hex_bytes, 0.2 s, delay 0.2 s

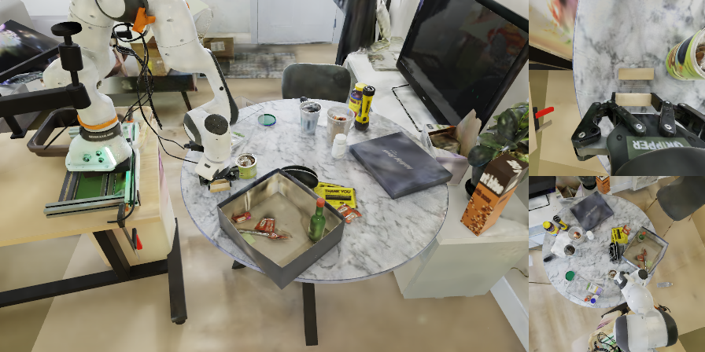R -172 880 889, -9 97 24, 97 3 24, 75. Camera 907, 0 68 73, 100 1 0

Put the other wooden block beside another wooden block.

7EE80284D80080080099B
